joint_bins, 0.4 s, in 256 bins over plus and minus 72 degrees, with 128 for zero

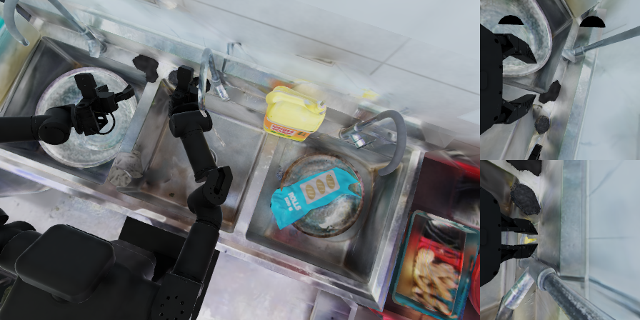R joints -63 -1 63 -47 -81 27 -44, 705 17 33, 71 3 -70, 3 -100 -1, 26. L joints -109 64 -128 -122 127 -10 65, 545 291 113, 63 24 -74, 36 -93 0, 85. Camera 318 -288 1087, 12 4 -99, 34 -94 0

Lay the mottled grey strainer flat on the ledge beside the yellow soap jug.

127 127 131 127 126 127 128 64 128 128 128 128 128 128 128 201
